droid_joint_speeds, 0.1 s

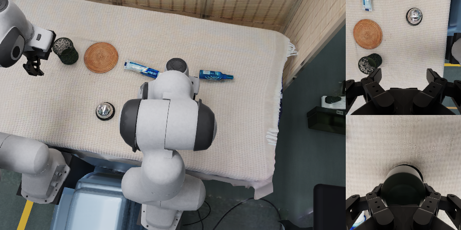R joints 4 8 3 -156 -3 164 49, 394 -203 53, 0 -1 -100, -100 -9 0, 70. L joints 1 -40 1 -153 0 112 46, 332 261 320, -1 -1 -100, -100 -2 1, 85. Camera -52 -291 1353, 28 6 -96, 23 -97 0

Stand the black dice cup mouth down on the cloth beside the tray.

[0.02, -0.03, -0.02, 0.00, 0.01, -0.03, -0.01, 0.64, 0.00, 0.00, 0.00, 0.00, 0.00, 0.00, 0.00, 0.00]
